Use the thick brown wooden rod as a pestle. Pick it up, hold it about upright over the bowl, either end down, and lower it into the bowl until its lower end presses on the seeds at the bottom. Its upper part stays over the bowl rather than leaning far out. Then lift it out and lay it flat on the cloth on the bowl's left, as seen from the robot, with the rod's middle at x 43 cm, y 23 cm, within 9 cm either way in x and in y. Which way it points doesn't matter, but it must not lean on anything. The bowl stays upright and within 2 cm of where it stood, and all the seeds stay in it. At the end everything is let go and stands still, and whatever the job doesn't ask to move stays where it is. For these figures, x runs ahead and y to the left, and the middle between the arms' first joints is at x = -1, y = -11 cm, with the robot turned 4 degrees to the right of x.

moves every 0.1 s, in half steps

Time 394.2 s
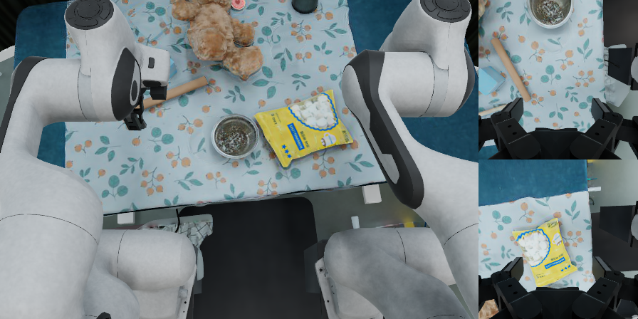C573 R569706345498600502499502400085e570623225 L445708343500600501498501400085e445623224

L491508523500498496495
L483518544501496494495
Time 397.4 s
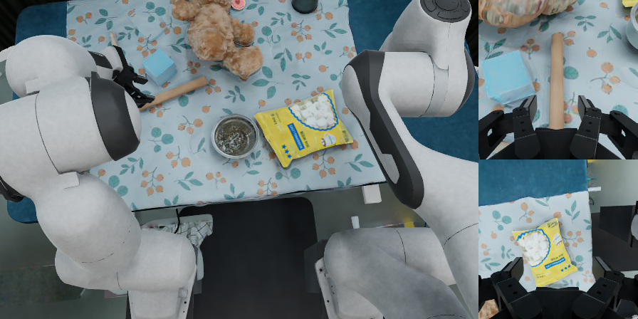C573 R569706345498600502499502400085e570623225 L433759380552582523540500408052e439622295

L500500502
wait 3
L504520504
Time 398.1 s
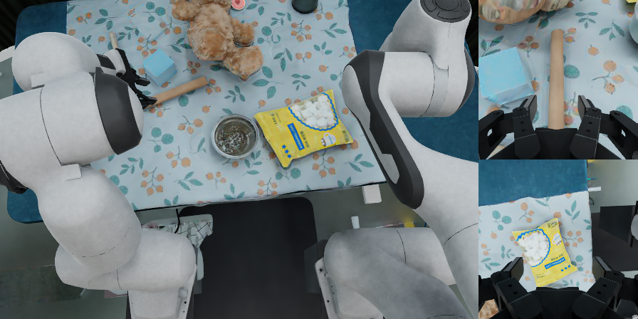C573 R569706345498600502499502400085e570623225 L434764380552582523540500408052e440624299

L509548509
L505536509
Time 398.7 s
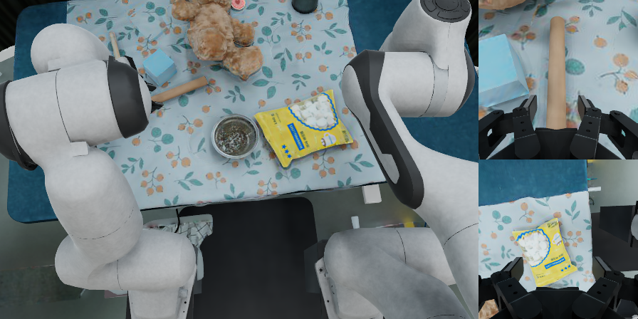C573 R569706345498600502499502400085e570623225 L436773382552582523540500408052e440629307

L502512504
L502512502
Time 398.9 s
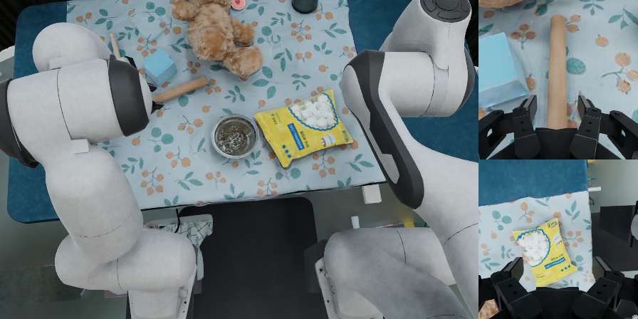C573 R569706345498600502499502400085e570623225 L436774382552582523540500408052e440629307

L502514502
L502516502
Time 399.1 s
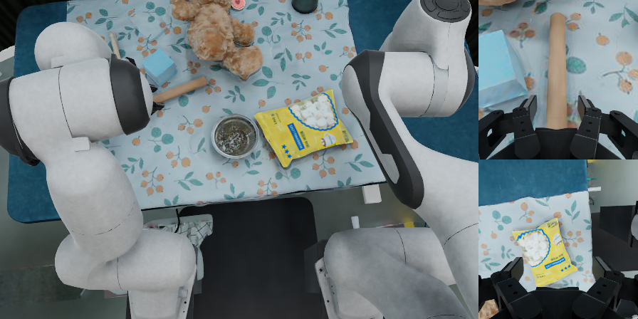C573 R569706345498600502499502400085e570623225 L436776382552582523540500408052e440630309

L500512502
L500506502500500498460
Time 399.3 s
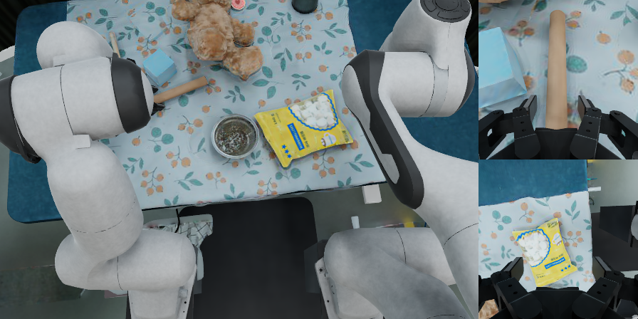C573 R569706345498600502499502400085e570623225 L436777382552582523540500408050e440631309

L500500502500500498460
L500500500500500498460
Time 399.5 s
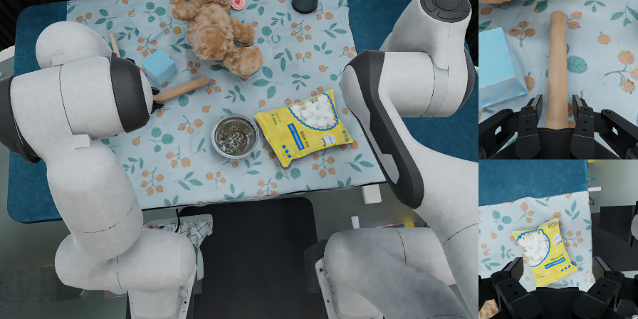C573 R569706345498600502499502400085e570623225 L436777382553582523540500409033e440631309

L500502500500500500462
L500502500500500500471
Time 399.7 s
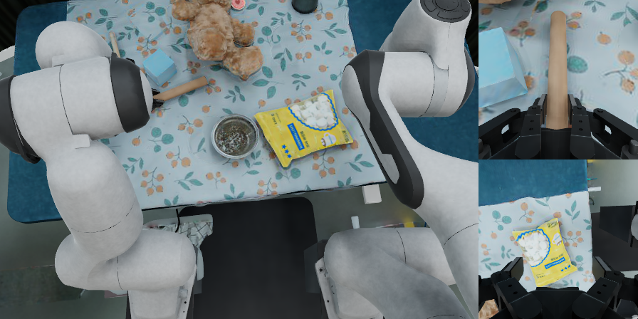C573 R569706345498600502499502400085e570623225 L436777382553582523540500409026e440631309

L500502500500500500474
L500502500500500500474
L500502500500500500474
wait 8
L508484485
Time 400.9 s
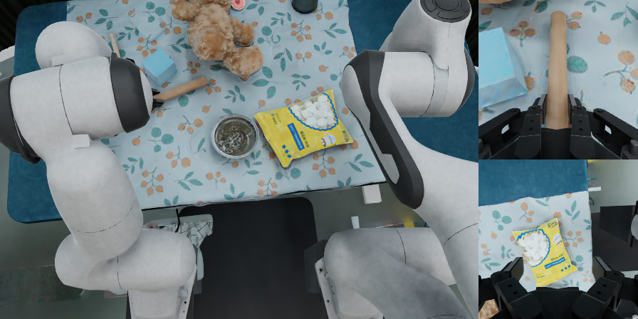C573 R569706345498600502499502400085e570623225 L436777382553582523540500409026e440631309

L513468471
L521434458498498504490
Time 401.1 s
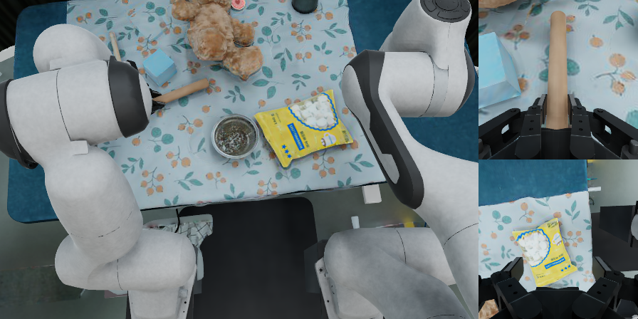C573 R569706345498600502499502400085e570623225 L438773379552582523541500409026e440628304

L521412458497498510490
L522412464491496521490
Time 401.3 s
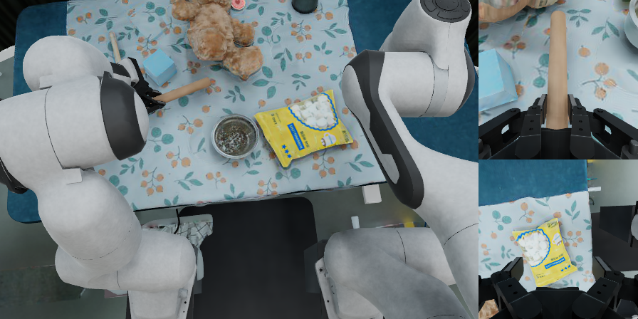C573 R569706345498600502499502400085e570623225 L440764375548585522542500409026e441622294

L520426468484492530490
L519436474482492536490
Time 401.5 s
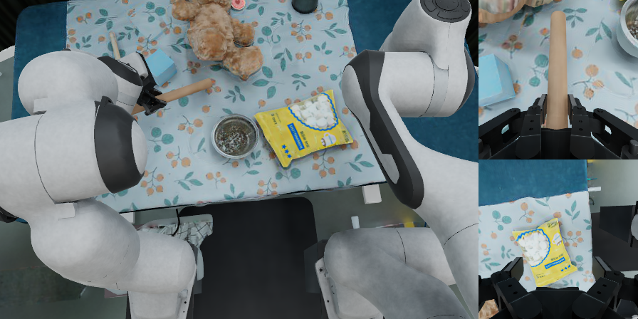C573 R569706345498600502499502400085e570623225 L442757372537591518544500410026e443618284

L519434476482492534490
L517434474482490534490
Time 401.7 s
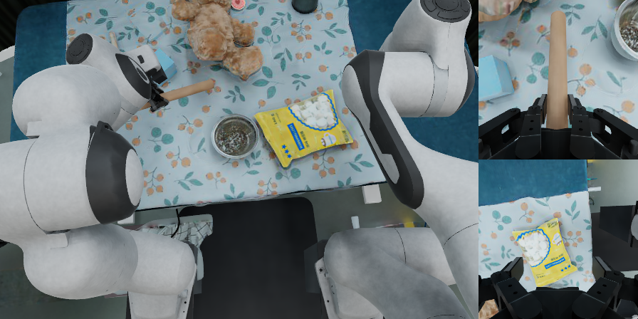C573 R569706345498600502499502400085e570623225 L445751370526596514546500411026e443616275

L521434476482490534490
L527432477480490536490
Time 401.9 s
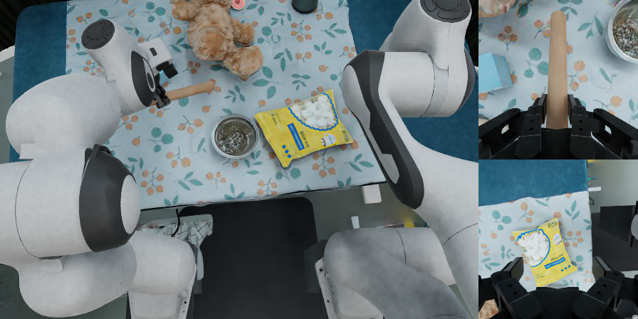C573 R569706345498600502499502400085e570623225 L448745368514599508549500413026e443615268

L527432479480490536490
L526436483480490534490
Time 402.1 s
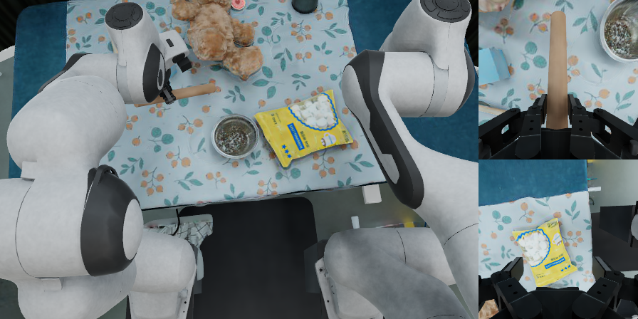C573 R569706345498600502499502400085e570623225 L451738366502600500552499415026e444615264

L528440483480490534490
L532442484480492534490
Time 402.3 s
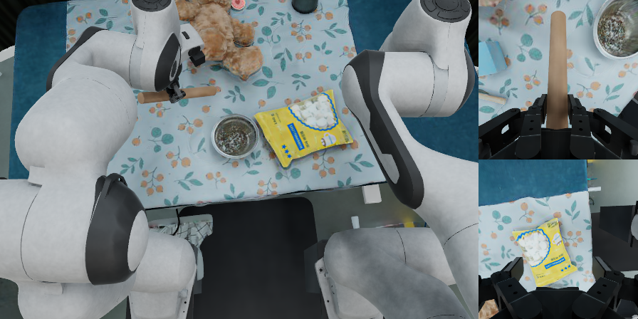C573 R569706345498600502499502400085e570623225 L455732364490599492555499416026e446615264

L534442484480492534490
L540448485480490532490
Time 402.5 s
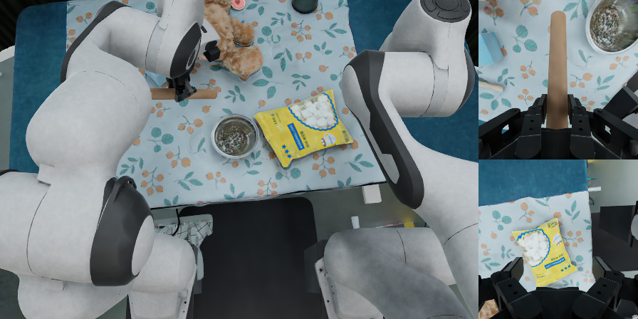C573 R569706345498600502499502400085e570623225 L459727361479596484557499418026e448615265

L544452485480490532490
L546454485478490532490
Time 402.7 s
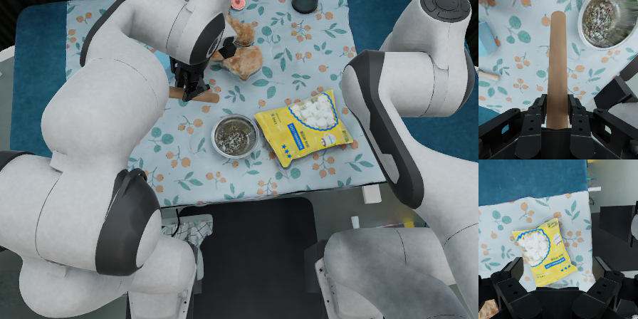C573 R569706345498600502499502400085e570623225 L463724360472593478559499419026e449615269

L548456485478490532490
L552462488478490532490
